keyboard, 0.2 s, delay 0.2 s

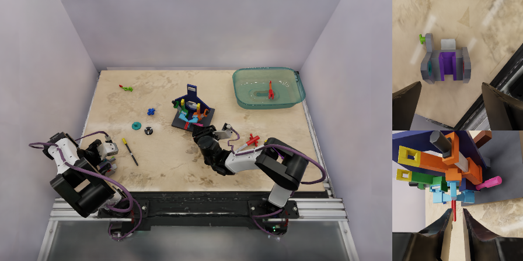R 7 841 479, -12 24 96, 50 86 -15, 17. L -399 884 313, 34 92 20, 50 0 -87, 85. Camera 954, 0 87 48, 100 0 0

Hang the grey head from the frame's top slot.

L> d1 f5 w2 x1
